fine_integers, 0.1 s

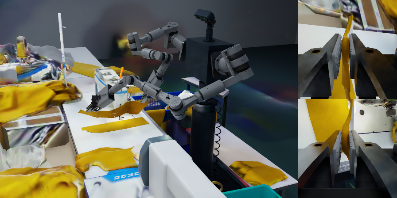R 336 -75 156, 34 -39 -86, -13 -92 37, 9. L 669 -41 154, 52 -57 -63, -18 -80 57, 9. Camera 946 1672 838, -33 -88 -34, -94 35 0
33613,-7480,15601,26961,-798,5126,855,66933,-4052,15442,23813,10,7608,906

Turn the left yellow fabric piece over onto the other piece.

33613,-7480,15601,26961,-798,5126,585,66932,-4073,15461,23810,9,7616,716
